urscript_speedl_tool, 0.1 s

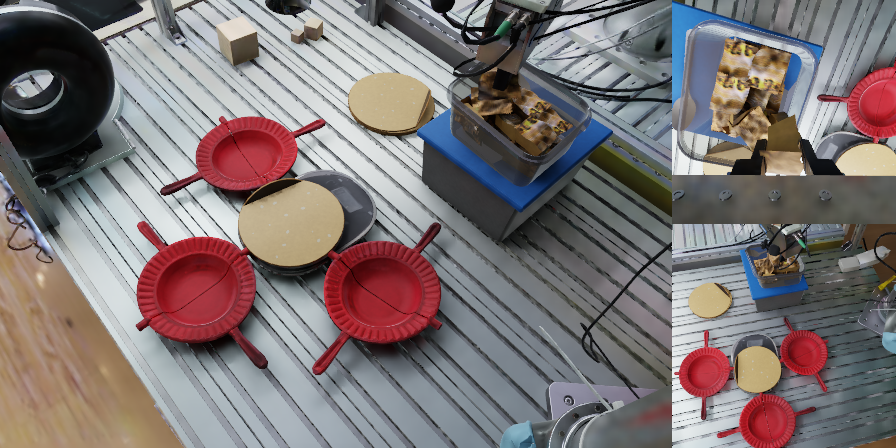R 224 466 571, 0 100 0, -54 0 -84, 27. Camera 729, 2 81 59, 100 -2 0

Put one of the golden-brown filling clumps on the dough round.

speedl(in_tool([-0.041, 0.038, -0.043, 0.00, 0.00, -0.20]), a=5)
rq_move(255)
